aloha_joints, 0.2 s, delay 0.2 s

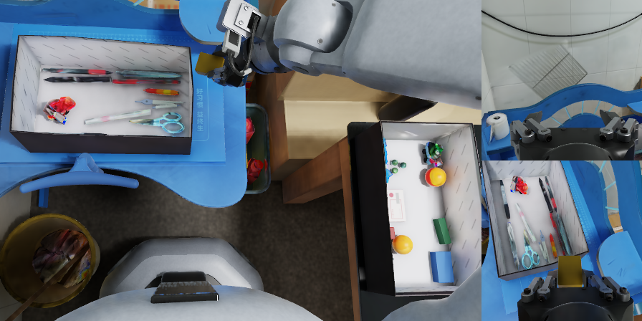R joints -111 -63 62 110 96 -20 -12, 479 -53 211, 27 36 -89, 94 -30 17, 36. L joints 100 -63 -74 -136 -40 34 22, 414 325 327, 93 -27 -26, -28 -96 0, 90. Camera 153 0 906, 21 -14 -97, -4 -99 13
[1.748, -1.094, -1.286, -2.379, -0.704, 0.600, 0.392, 1.00, -1.937, -1.106, 1.078, 1.915, 1.673, -0.344, -0.203, 0.40]

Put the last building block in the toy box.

[1.748, -1.094, -1.286, -2.379, -0.704, 0.600, 0.392, 1.00, -1.629, -1.065, 0.685, 2.044, 1.720, -0.294, -0.179, 0.00]
